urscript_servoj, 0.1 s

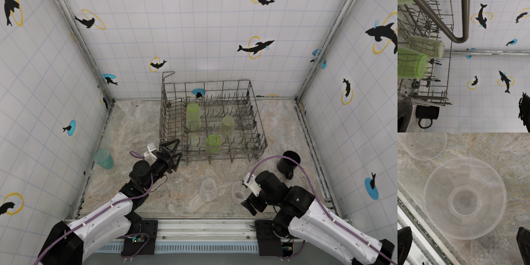R joints 47 32 29 -56 -1 -1, 114 -180 108, 34 38 -86, 75 -67 0, 95. L joints -35 48 15 32 4 -91, 261 111 240, 78 -62 -2, 3 0 100, 95. Camera -171 15 971, 57 2 -82, 0 -100 -2
servoj([0.8257, 0.5642, 0.5056, -0.9744, -0.0214, -0.0195]) # right
rq_move(1) # right
servoj([-0.6172, 0.8393, 0.2644, 0.5523, 0.0745, -1.5833]) # left
rq_move(2) # left

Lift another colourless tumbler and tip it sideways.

servoj([0.8446, 0.6191, 0.4129, -0.8187, -0.0027, 0.0123]) # right
rq_move(0) # left
